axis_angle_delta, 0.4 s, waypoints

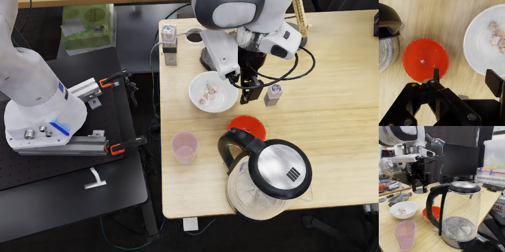R 492 -119 157, -5 -8 -100, 1 100 -8, 70. Camera 260 -447 709, 13 43 -89, 96 -28 0

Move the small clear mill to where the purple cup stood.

position: 13.2 1.5 0.2; rotation: 0.42 -0.23 -0.88 10.4; gripper: 7.0
